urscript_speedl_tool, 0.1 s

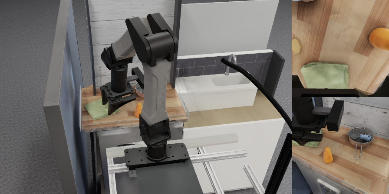R -140 719 904, -9 98 16, 46 18 -87, 52. Camera 755, 1 60 80, 100 -1 0

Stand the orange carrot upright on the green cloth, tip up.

speedl(in_tool([0.049, 0.023, -0.128, -0.21, -0.04, 0.05]), a=5)
rq_move(81)
